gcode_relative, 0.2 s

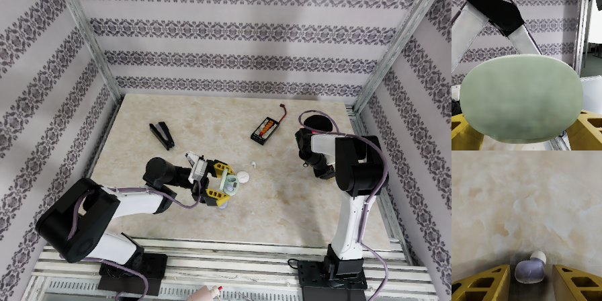R 378 -379 13, 7 -70 -71, -99 -12 2, 31. L 168 20 257, -20 -97 12, -98 20 -1, 58. Camera -122 17 837, 57 2 -82, 5 -100 1

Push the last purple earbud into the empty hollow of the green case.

T1 G91 G1 X-2.3 Y-0.2 Z-1.3 A-0.2 B0.2 C-0.1 S30.3
T2 G91 G1 X0.0 Y0.0 Z0.0 A0.0 B0.0 C0.0 S50.8
